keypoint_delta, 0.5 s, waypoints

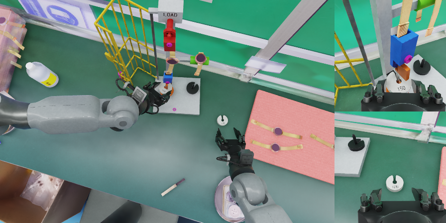R 240 941 153, -1 71 71, 100 0 2, 64. L -10 887 314, 44 70 56, 78 1 -62, 54. Camera 997, 0 97 24, 100 0 0

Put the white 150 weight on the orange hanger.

R500500500496500500505500500 L504501512468501525533502474
